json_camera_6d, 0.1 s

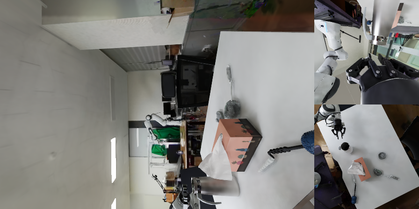R 170 533 759, -11 -70 -71, 11 -72 69, 30. Camera 368, -100 2 7
{"arm": {"position": [0.170, 0.533, 0.759], "rotation": [0.988, -0.001, -0.154, 0.107, -0.715, 0.691], "gripper": 0.030}}

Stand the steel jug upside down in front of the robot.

{"arm": {"position": [0.212, 0.553, 0.746], "rotation": [0.991, -0.058, -0.117, 0.042, -0.703, 0.710], "gripper": 0.030}}
